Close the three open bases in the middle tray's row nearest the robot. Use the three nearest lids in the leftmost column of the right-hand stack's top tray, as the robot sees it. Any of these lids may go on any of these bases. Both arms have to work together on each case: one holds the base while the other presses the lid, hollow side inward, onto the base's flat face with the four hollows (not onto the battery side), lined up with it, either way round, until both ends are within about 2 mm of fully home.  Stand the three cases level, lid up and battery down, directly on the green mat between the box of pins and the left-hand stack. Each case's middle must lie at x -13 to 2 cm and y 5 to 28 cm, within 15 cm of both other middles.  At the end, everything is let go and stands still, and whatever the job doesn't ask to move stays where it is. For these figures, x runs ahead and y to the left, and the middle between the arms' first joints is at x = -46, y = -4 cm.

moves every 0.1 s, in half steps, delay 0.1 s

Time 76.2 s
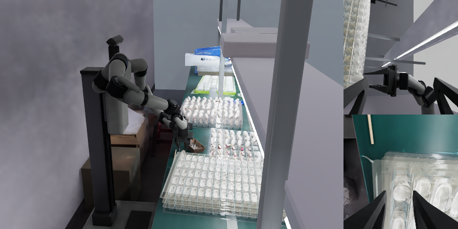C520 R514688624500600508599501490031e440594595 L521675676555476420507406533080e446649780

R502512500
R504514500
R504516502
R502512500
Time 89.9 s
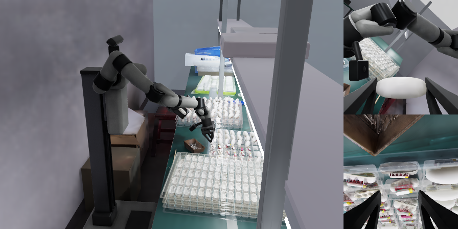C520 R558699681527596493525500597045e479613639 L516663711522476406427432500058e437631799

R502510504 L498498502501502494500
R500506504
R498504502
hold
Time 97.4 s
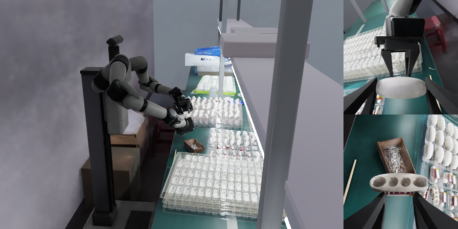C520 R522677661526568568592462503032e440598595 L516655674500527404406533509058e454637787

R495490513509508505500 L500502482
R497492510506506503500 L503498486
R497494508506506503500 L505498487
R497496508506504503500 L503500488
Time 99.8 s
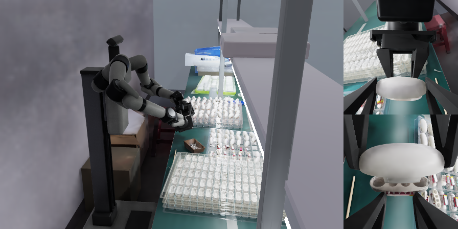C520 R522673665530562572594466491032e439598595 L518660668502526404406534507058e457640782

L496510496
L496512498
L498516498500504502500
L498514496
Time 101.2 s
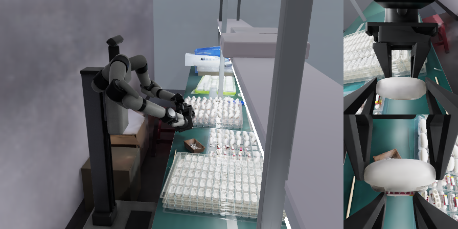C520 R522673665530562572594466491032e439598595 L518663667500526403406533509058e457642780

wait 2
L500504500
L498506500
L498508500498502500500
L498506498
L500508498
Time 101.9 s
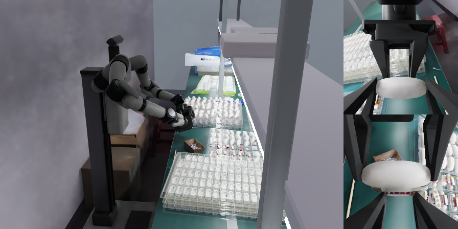C520 R522673665530562572594466491032e439598595 L518665667499526403406533510058e457643780

L500504498
L502506498
L502506498
L502508498
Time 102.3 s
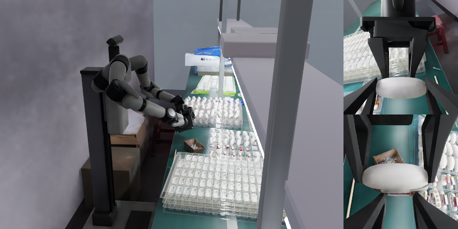C520 R522673665530563572594466491032e439598595 L518665667499525403406534510058e457644779

L502512498
L504516498
L502518498
L502516500
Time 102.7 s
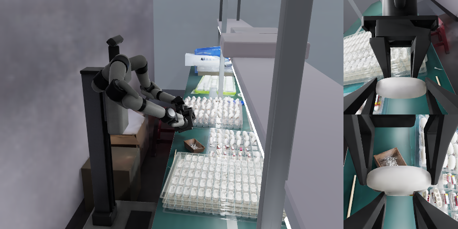C520 R522674664530563572594467491032e439598595 L519666666499524403407534510058e457645778

L502518500
R500498504 L502522500
R500498504 L504524502
R501496506 L504524502
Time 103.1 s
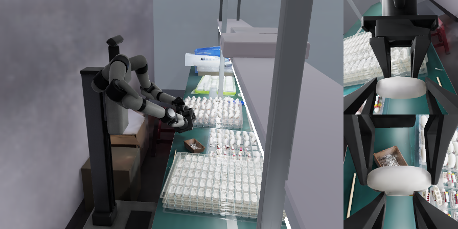C520 R522674663530564571594467490032e439598595 L519667665498523403407535510058e458645777

R499496508 L504524504504498504500
R499496508 L504522504504496504500
R499496506 L504518504
R499496506 L502518504
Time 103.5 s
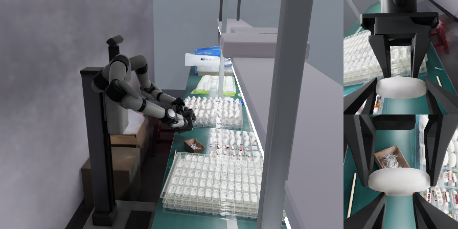C520 R522675663530564571594467490032e439598595 L519668665498524403407535511058e458646776

R499496506 L502518504
R499496506 L502518504
R499498506 L502518504
R498498504 L502518504
R499496506 L502518504
R499496506 L502518504
R500498504 L502518504
R498498504 L502518504
R498498504 L502518504
R498498504 L502518504
R500498504 L502518504
R500496504500498498514 L501512506
R498498504500498498513 L499506506
R498498504502500500509 L497502506
L496502504
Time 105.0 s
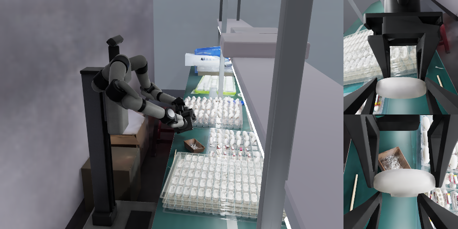C520 R521675665529563572594467491043e439598595 L520667666499525403407535510058e457645777

R501494492 L496504502
R498488484 L498504502
R495480470 L499506512501496506500
R492472459 L502510524503490508500
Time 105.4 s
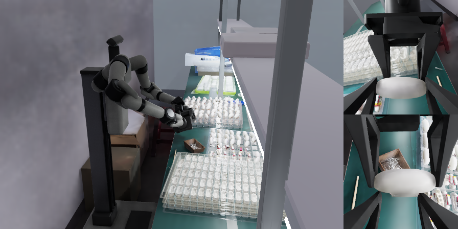C520 R520673664529562573594467491043e438597595 L519666666499524403407535510058e457645778

R494472438 L507514552505478510500
R496484416492504503500 L511504567503470512500
R498498424490506503500 L509500553503478508500
R503506429484502502495 L511512553503478510500
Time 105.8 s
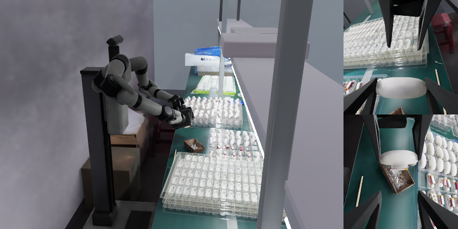C520 R518665659528559576594466493043e434592594 L520668675509527404404528498058e452641784

R501508434480494502495 L518516562501472512500
R506508437482496502491 L515516553503476510500
R506516439478492502491 L515524549503476510500
R502524441474484503491 L523524554501472510500
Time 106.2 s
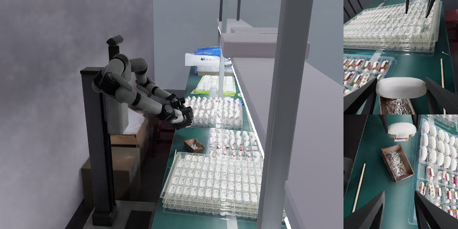C520 R517665652523565573594465501033e433590593 L522671685523529407404522483058e448637790

R509518449478488502491 L523526550505476510500
R507518451478488502491 L521528548505476512500
R505522447474484501491 L526526556501472512500
R507518449476490500491 L521524548503476508500
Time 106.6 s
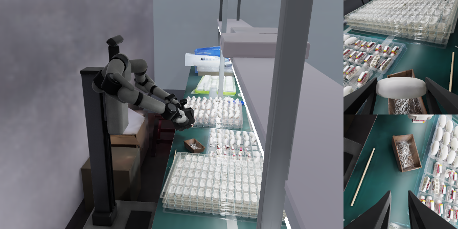C520 R517668646511575565592467522017e436591594 L528677696538533414408514465058e445635793

R507516451478490502492 L519528548503476510500e499480512
R505518447474484503494 L526532558503472512500e499480512
R507516449478490500495 L523528552505478510500
R507514451478490500495 L523522550503476508500
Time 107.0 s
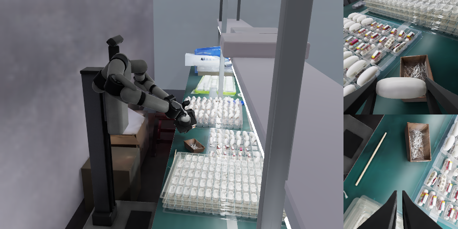C520 R518669642504582557588469537001e438592595 L531683705549537421413509451058e444633795

R507518445474486503500 L526530560503470510500
R509514449478490502500 L519532554505476510500
R507514451478488500500 L519532552503476512500
R505518445474484501500 L526534558503470512500
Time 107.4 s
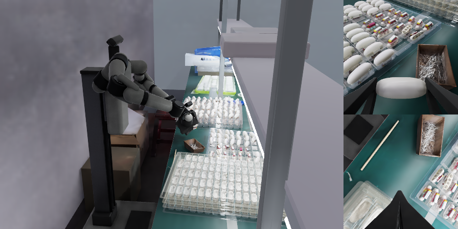C520 R518671638497588547581475553000e441593595 L536687715559541430422504437058e443632796

R507514449478492500506 L521532548505476510500
R507512451478490500500 L512540537503476510500
R505514445474484501500 L516550537501470510500
R507512451478492502500 L511546531501476510500
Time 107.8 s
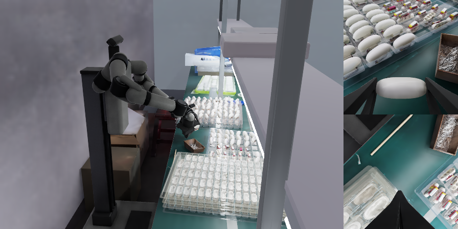C520 R518674632492594534572482567000e444594596 L539696724567547443435501424058e442635795

R507512451478490500500 L506544521501480508500
R506514441472482501500 L510544521501480506500
R506514437468480501500 L505544514501486506500
R508514441470480499500 L501534506502494504500
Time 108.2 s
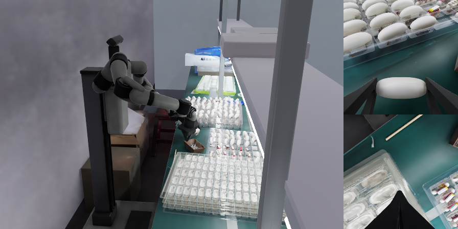C520 R519676626488598518560493580000e447596598 L540706728571551451444498417058e442640792

R508514441470480499500 L502518502
R506514437470482501500 L502512500
R504516441470480499500 L500508500500500500517
R504516443470480499500 L500504500500500500517
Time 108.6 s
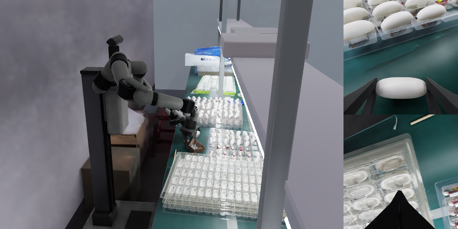C520 R519678620487599500544506590000e451598600 L541708729572551453445499416061e441642790

R503522447470480499500 L500500498500500500510e491510495
R501526454470480499500 Le489512495
R497530454470482501500 L498496496
R496534460472482501500 L498490498
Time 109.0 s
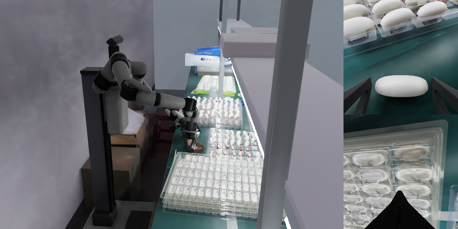C520 R521682613492597476524525594000e453600601 L541709728572551453445499416073e440643790

R495538466480488502500 L496474504
R491538473488496501500 L493464509
R492526477494504501500 L497474510
R492518477496508500500 L497480512
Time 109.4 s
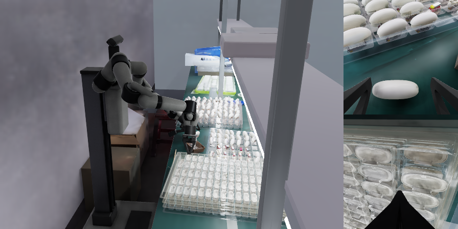C520 R521687611494594467515533593000e454603602 L540703727571550451444499417073e440641792

R496512476496508500500 L495480509
R496512476496508500500 L499474508e489494509
R496512478496506500500 L499478510e489498507
R496512476496508500500 L494488505
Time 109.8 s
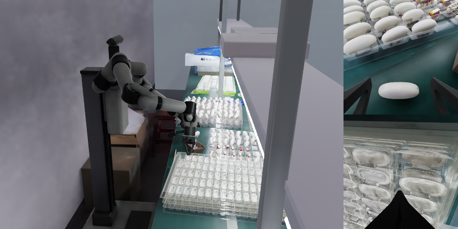C520 R521688612495594467514533593000e454604602 L540698729572550452444500417073e439638794

R496510476496508500500 L492494505
R496510476496508500500 L497492506
R496510476496508498500 L499490506
R495510474496508498500 L499490506
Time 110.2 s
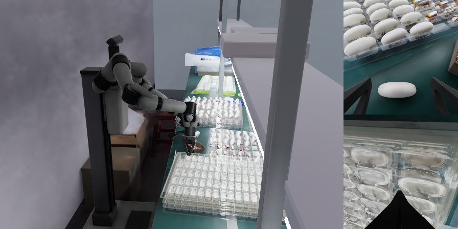C520 R521688612495594467514534593000e455604602 L538697729571551451444499417073e438637795

R493510475498508500500 L499488506
R495508474498508500500 L499492506e490506501
R495506472496510500500 L501498508e490510499
R495506474496508500500
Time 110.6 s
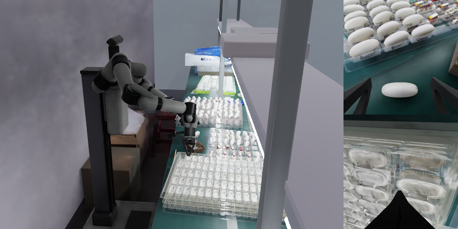C520 R521689612495594468515533593000e455604602 L539695730572551452445500417073e438637795

R496504478496506500500
R497504486
R499502494
hold
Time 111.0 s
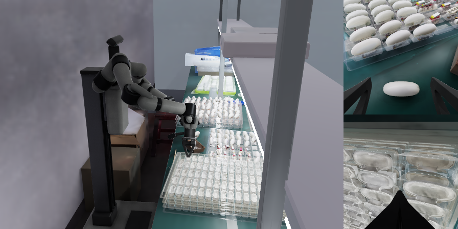C520 R520690610494594467517534593000e454604602 L538695730571552453445499416073e437637795

hold
hold
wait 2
R498506504
R495514511
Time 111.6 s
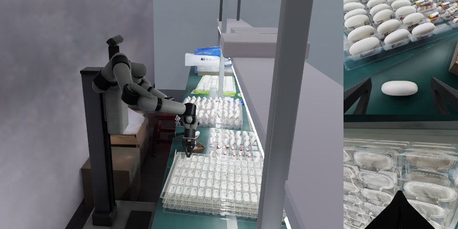C520 R520690610494594466517534592000e454605602 L538696730571552452445499417073e437637795

R497510510
R497514508
R499514508
R499514510
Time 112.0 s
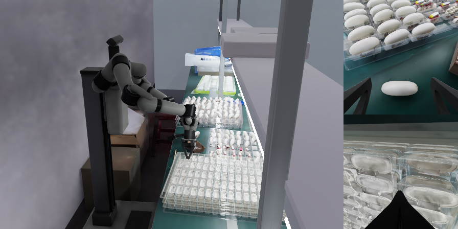C520 R520692609493594465518535592000e454606602 L538695730571552452445499416073e437637795

R501512508
R503512508
R501512510
R501512510
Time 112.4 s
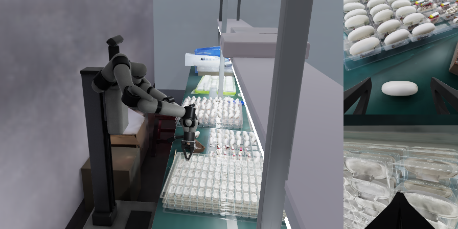C520 R519695610493593465517536592000e454607603 L538695730571552452445499416073e437637795

R503510510
R501508510
R501504508
R499504508
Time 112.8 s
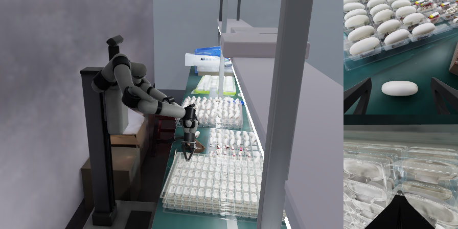C520 R520695610493593464517536592000e455608603 L538695730571552452445499416073e437637795

R499504508
R499504508
R499504508
R499502506
R499502506
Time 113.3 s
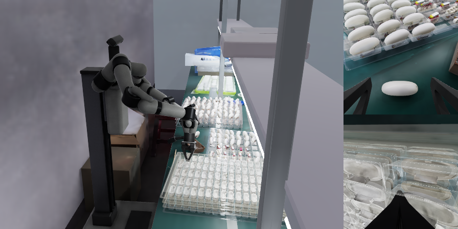C520 R520696610494594465518535592000e455608603 L538695730571552452445499416073e437637795

R500502504
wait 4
R500484502
R500468502
R500460498
R499460494
R501472486494498499500
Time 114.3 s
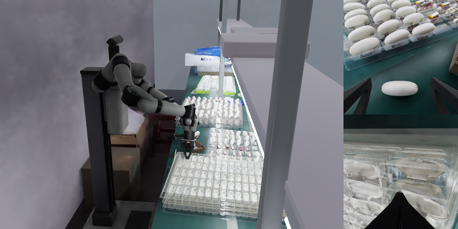C520 R519693613493595469518532593000e454606603 L538695730571552452445499416073e437637795

R502486482494498499500
R501494486
R501492486
R503490486
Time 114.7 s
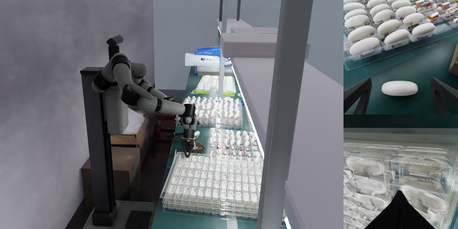C520 R519691612493594468517533593000e454605602 L538695730571552452445499416073e437637795

R503492486
R503492488
R503490488
R501494490
R501494492
R501496494
R500498496
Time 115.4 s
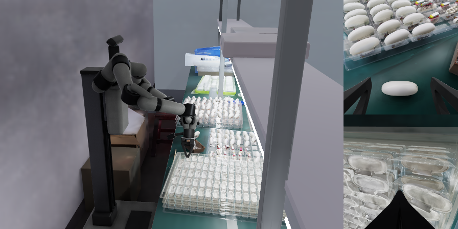C520 R519691611493594467517534593000e454605602 L538695730571552452445499416073e437637795

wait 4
R500506504
R501514510
R501514510
R501514510
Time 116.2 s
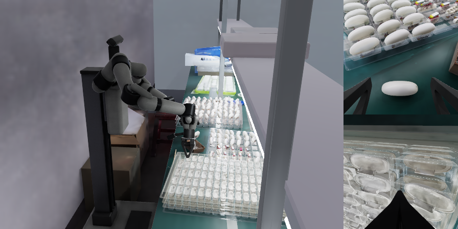C520 R520691611494594466516535592000e454605602 L538695730571552452445499416073e437637795

R501516506
R498520504
R499520506
R501518508
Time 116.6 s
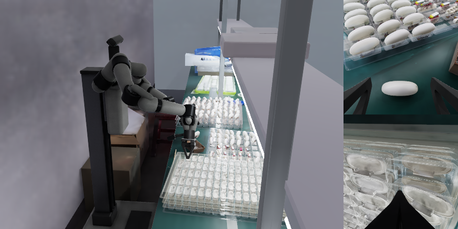C520 R520692611494593464516536592000e455606603 L538695730571552452445499416073e437637795

R501516510
R501514508
R501514508
R503510508
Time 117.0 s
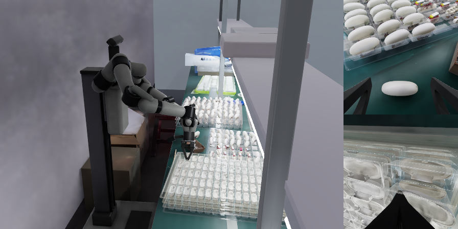C520 R519694611494593464515536592000e455607603 L538695730571552452445499416073e437637795

R501508508
R501508508
R501508508
R501508508
R501508508
R501506506
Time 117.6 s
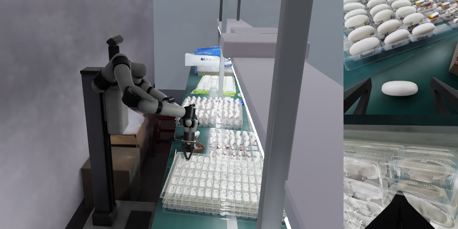C520 R520695611494593465516536592000e455607603 L538695730571552452445499416073e437637795

R498504504
R498502504
R498502502
hold
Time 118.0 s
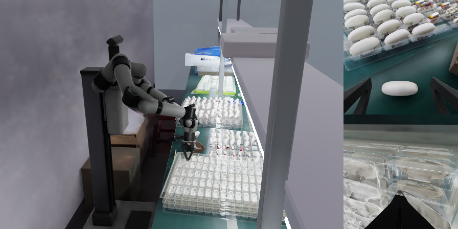C520 R520695612494594466517535592000e455608603 L538695730571552452445499416073e437638795

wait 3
R501502506 L497494486488500505507
R503502512 L491490475479498508507
R504502518 L489488467475498511500
R504500520 L489488467473498511500
R504500524 L491486467473498509500
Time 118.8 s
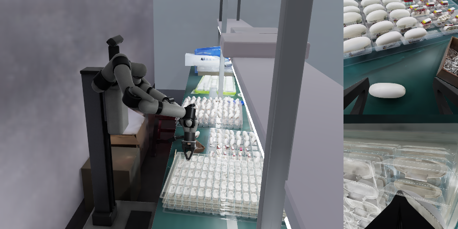C520 R520696612494594465517535592000e455608603 L537694726569550447447485417079e437639795

R505502530 L493486467475498509500
R505502534 L491488467475500511500
R508502537 L491486467473500511500
R505498534 L489486467473498511500
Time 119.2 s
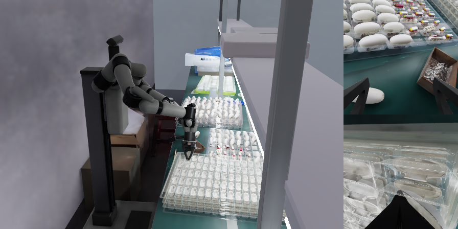C520 R520696613493593463518538591000e456608604 L535692719566545440450467420079e436641793

R505494528506498499500 L489486467475498511500
R504484522506496499500 L491486469475498509500
R501474508 L491486469473498509500
R502472502504508496500 L491486467473498511500
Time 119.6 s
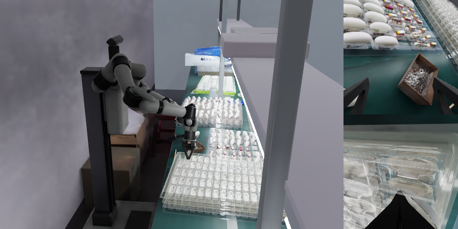C520 R520695616493594466518535592000e456607604 L532690713564538433455447428079e434644791

R500472500504518496500 L491486467473498511500
R502476496501528494500 L491486467473498509500
R505478491499534492500 L489488467473498511500
R503480494499536492532 L489490469473498511500
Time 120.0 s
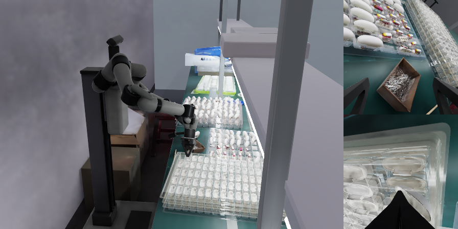C520 R520692617491595471533530590000e454605602 L531687708563531429460434436079e433647789

R501480492501536492532e489470495 L489488469475498511500
R501482494501534494521e491470495 L489490469475498511500e499510490
R508480501505534491505 L489490469473498511500e499510490
R509480505505536489500 L493488473475496511500
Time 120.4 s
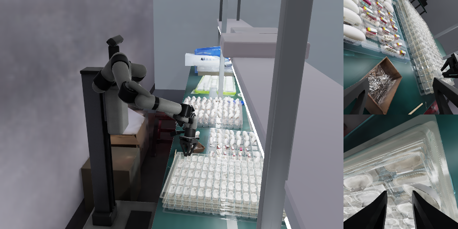C520 R520690616488596476560526576030e451601600 L528685700561522424468419451079e432650786

R504482504503534492500 L495486472475496511500
R502484500503534494500 L491490471473498511500
R502484498503536494500 L491492471473498511500
R502484498503536492500 L491492471475496513500
